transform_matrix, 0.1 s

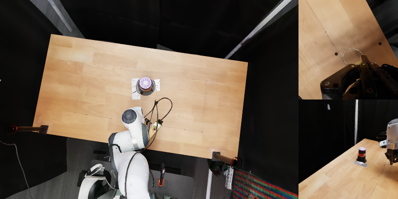R 407 76 73, -16 -19 -97, -87 49 4, 1. Camera 423 47 1582, 11 2 -99, 18 -98 0
matrix: -0.464 -0.872 -0.156 0.407 -0.852 0.487 -0.192 0.076 0.243 0.044 -0.969 0.073; gripper: 0.001

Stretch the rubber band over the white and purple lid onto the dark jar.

matrix: -0.365 -0.894 -0.259 0.417 -0.799 0.444 -0.406 0.072 0.478 0.059 -0.877 0.105; gripper: 0.000
